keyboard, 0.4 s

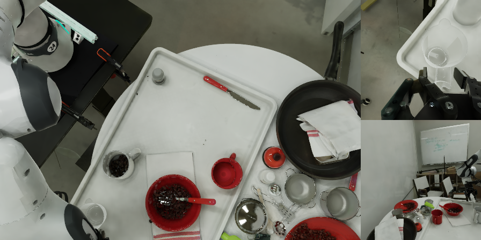R -250 1045 -139, -8 85 51, 99 1 14, 51. Camera 1120, 0 98 18, 100 0 0

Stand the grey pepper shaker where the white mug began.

> r1 s1 z5
